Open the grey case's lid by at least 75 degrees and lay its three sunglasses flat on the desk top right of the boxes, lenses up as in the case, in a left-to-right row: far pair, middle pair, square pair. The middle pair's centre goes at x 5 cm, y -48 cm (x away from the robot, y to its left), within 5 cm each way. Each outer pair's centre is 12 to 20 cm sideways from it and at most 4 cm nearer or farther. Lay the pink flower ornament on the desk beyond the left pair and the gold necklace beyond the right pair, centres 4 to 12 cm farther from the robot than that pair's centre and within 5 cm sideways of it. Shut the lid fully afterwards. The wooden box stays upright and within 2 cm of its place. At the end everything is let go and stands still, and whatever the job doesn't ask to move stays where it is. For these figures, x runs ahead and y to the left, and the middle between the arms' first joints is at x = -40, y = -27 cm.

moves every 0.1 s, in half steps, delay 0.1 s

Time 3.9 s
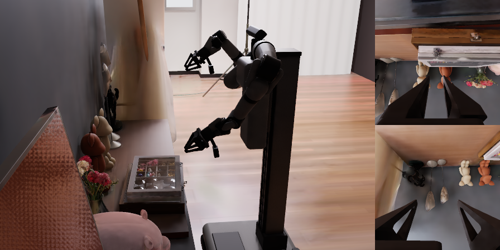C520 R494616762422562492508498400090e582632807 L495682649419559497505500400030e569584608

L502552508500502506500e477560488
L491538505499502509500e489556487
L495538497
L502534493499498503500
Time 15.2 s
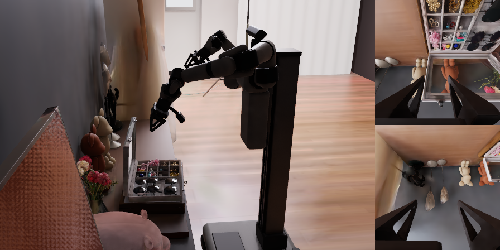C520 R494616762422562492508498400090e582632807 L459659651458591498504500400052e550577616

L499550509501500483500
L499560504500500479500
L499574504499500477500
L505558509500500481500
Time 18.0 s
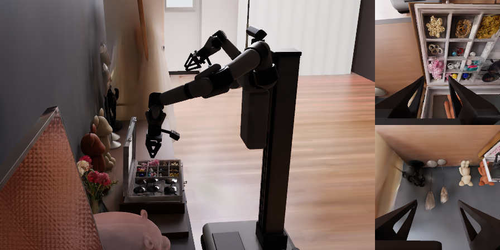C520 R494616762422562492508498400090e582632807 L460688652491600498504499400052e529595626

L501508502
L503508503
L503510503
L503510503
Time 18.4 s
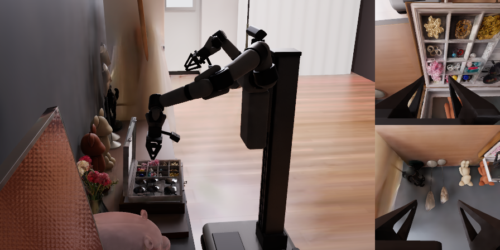C520 R494616762422562492508498400090e582632807 L460690652491600498503499400052e529596626

L501510502
L501510504
L501512504
L501510502
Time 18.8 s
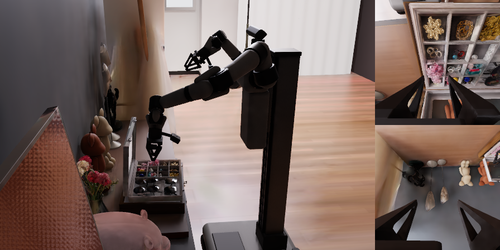C520 R494616762422562492508498400090e582632807 L460691652491600499503499400052e529597625

L501510502
L499510503
L499510503
L499508504
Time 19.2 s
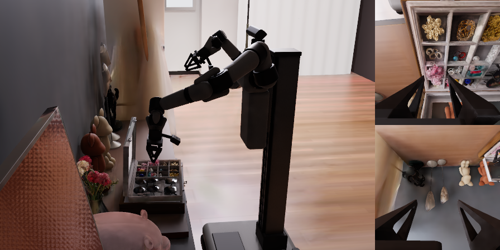C520 R494616762422562492508498400090e582632807 L461693652491600499503499400052e529598626

L499508503
L499510503
L499512503
L497508503
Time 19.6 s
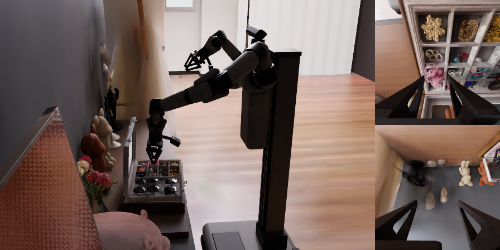C520 R494616762422562492508498400090e582632807 L461695652491600498503499400052e528599626

L497508503
L497508503
L497510503
L497508503
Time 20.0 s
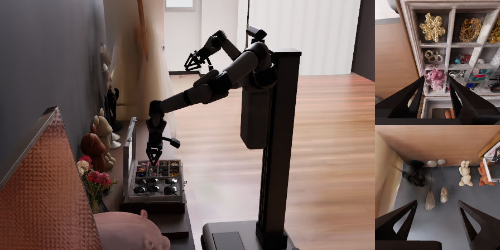C520 R494616762422562492508498400090e582632807 L460696652491600499503499400052e528600626

L500500500
L500500500
L500498500
hold
L500498500500500500495
L500500500500500500495
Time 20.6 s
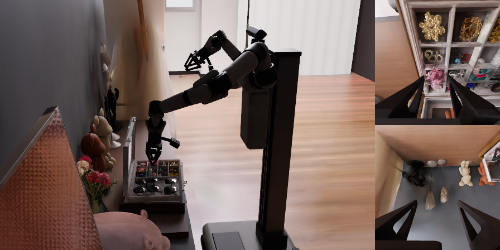C520 R494616762422562492508498400090e582632807 L460696652491600499503499400052e528601626

L502500499500500500492
L502500499500500500492
L500500500500500500492
L500500500500500500492
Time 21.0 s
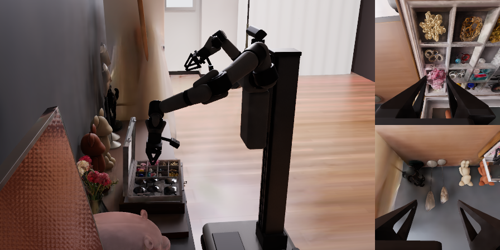C520 R494616762422562492508498400090e582632807 L460697652491600499503499400041e528601626

L500500500500500500492
L500500500500500500495
L500500500500500500495
L500500500500500500506
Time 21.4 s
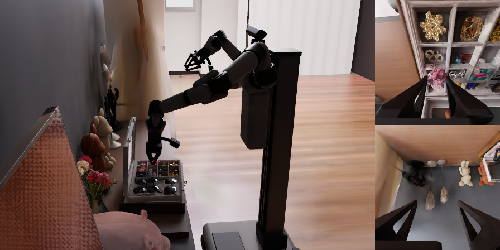C520 R494616762422562492508498400090e582632807 L460697652491600499503499400040e528600626

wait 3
L500476500
L500452500
L496436506
L495438510
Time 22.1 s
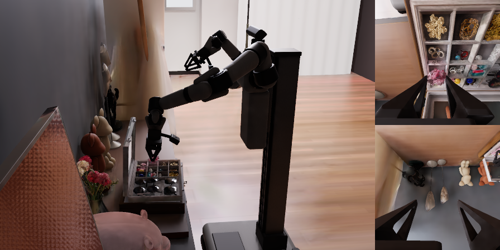C520 R494616762422562492508498400090e582632807 L459691653490600500503500400040e528598626

L491464537499498503500
L483486558501496504500
L480500574501496504500
L490502558
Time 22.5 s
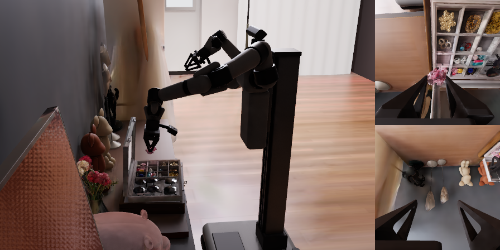C520 R494616762422562492508498400090e582632807 L456684660488599499506500400040e528594628

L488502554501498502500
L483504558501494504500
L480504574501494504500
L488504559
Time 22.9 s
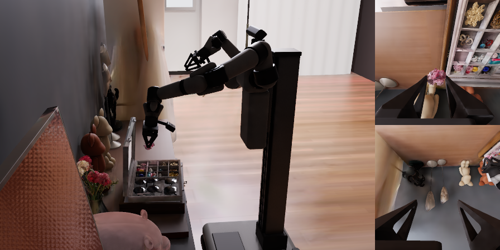C520 R494616762422562492508498400090e582632807 L453684672486599500508501400040e524595632

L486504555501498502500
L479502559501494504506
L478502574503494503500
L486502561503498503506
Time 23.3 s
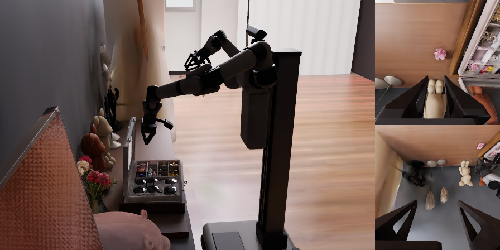C520 R494616762422562492508498400090e582632807 L450685683484599500511502401034e521598637

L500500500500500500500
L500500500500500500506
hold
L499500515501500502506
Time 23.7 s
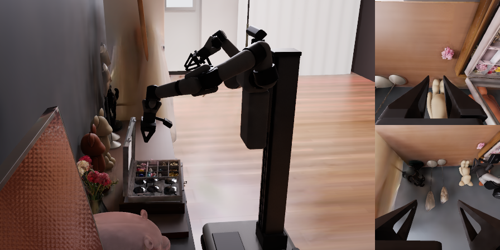C520 R494616762422562492508498400090e582632807 L449685687483599501512503401030e520599640

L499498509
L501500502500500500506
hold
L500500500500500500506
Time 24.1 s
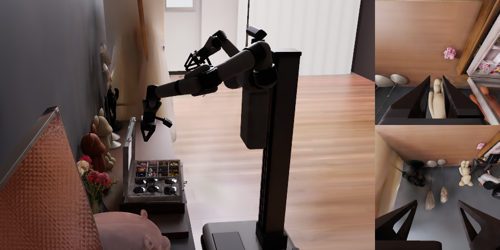C520 R494616762422562492508498400090e582632807 L449685689483598501512503401025e519599640

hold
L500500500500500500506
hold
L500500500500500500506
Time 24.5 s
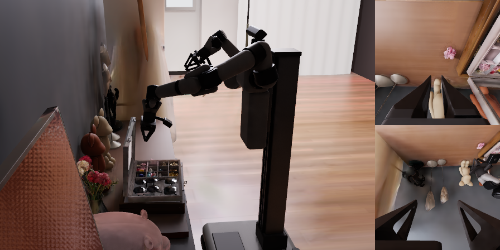C520 R494616762422562492508498400090e582632807 L449685689483598501512503401021e519599640

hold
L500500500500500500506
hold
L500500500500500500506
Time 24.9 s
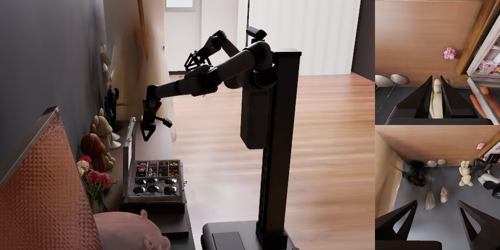C520 R494616762422562492508498400090e582632807 L449685689483598501512503401017e519599640

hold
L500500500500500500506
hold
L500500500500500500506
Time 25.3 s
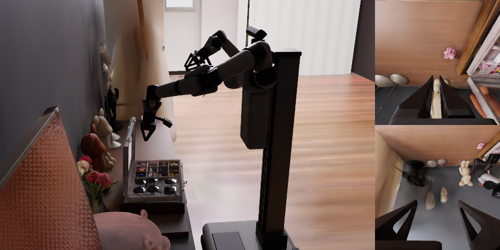C520 R494616762422562492508498400090e582632807 L449685689483598501512503401012e519599640

hold
L500500500500500500506
hold
L500500500500500500506
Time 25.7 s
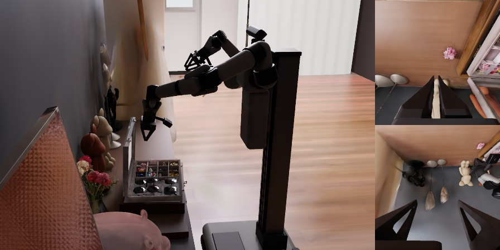C520 R494616762422562492508498400090e582632807 L449685689483598501512503401008e519599640

hold
L500500500500500500506
hold
L500500500500500500506
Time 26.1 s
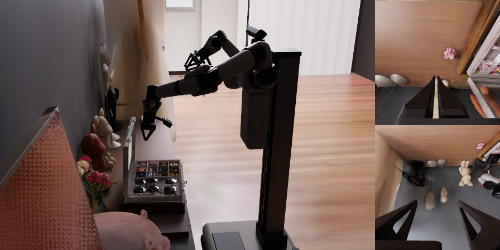C520 R494616762422562492508498400090e582632807 L449685689483598501512503401004e519599640

hold
L500500500500500500506
hold
L500500500500500500506
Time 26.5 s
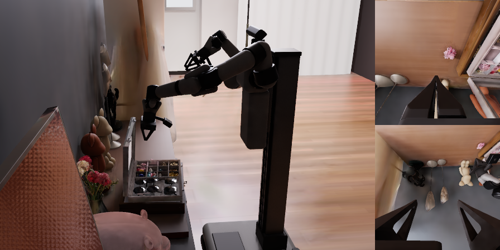C520 R494616762422562492508498400090e582632807 L449685689483598501512503401000e519599640

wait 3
L506526487493500498540
L513546477489500497540
L518552477489500497540
L513534483493500498525
L508524487494500500513
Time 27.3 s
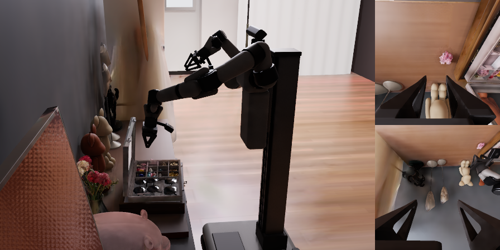C520 R494616762422562492508498400090e582632807 L451692686484599496511498401047e519602640

L506524485494500500500
L509526482491500499500
L509524489493500498500
L506520492
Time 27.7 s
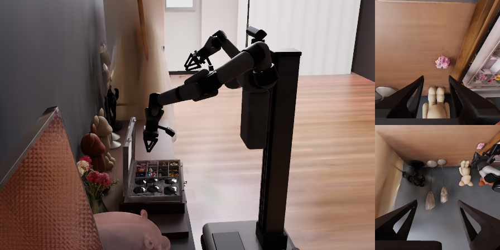C520 R494616762422562492508498400090e582632807 L452695683484598492511494401054e519603640

L504516492
L506516492496500499500
L503514491
L504514492
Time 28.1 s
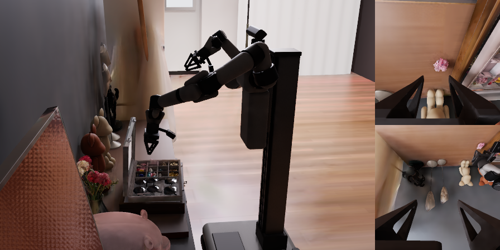C520 R494616762422562492508498400090e582632807 L453698682484598490511492401054e519604640

L504512492
L504512494497500499500
L503508495
L501506497
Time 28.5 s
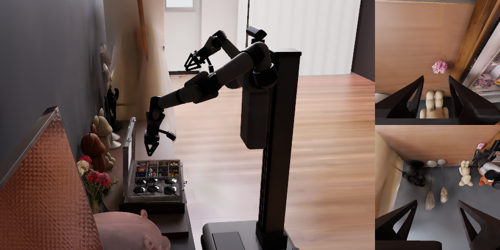C520 R494616762422562492508498400090e582632807 L453699681485598489511491401054e519605640

L502504499
L504504499
L503504497
L503504497
hold
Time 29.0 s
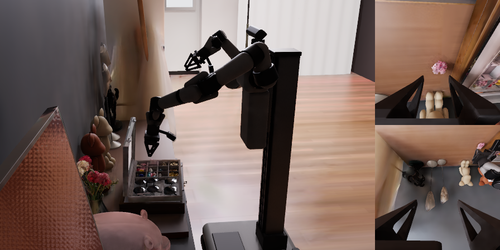C520 R494616762422562492508498400090e582632807 L453700681485598489511490401054e519605640

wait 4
L499504498
L499508496
L499510496
L500510500
L501508502
